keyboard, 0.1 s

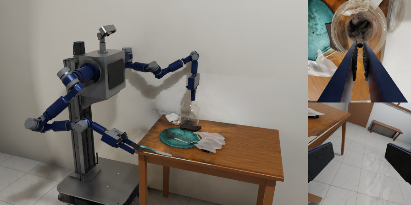R -103 752 1335, 87 38 -31, -21 -26 -94, 86. L 280 674 1928, 0 100 -1, 37 1 93, 8. Camera 875, 0 34 94, 100 0 0

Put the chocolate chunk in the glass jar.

L> s1 x8
